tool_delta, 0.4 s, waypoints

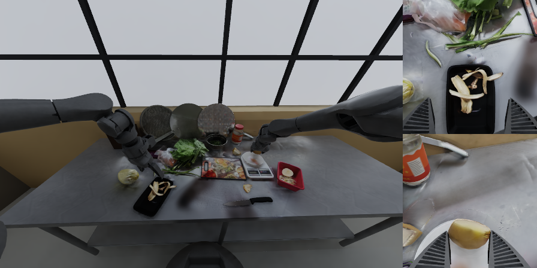R 429 585 658, 25 83 50, 94 -9 -33, 65. L -263 504 394, 6 99 15, 94 0 -34, 119. Base. Camera 672, 0 54 84, 100 0 0

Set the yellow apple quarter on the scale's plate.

R493500509500500500494 L500500501501500501500 B500500499
